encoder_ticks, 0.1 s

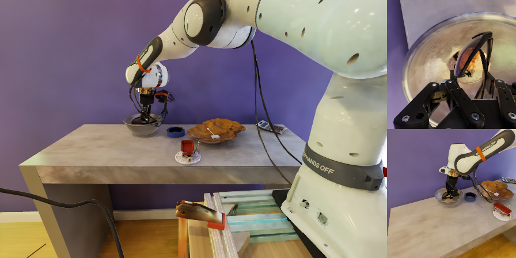R joints 35 66 1 -59 3 135 -51, 651 484 51, 9 14 -99, -99 8 -7, 47. Camera -288 311 387, 92 -8 -37, -9 -100 0
2445,2797,2062,1375,2081,3579,1462,47

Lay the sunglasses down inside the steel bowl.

2430,2819,2082,1390,2093,3602,1434,6
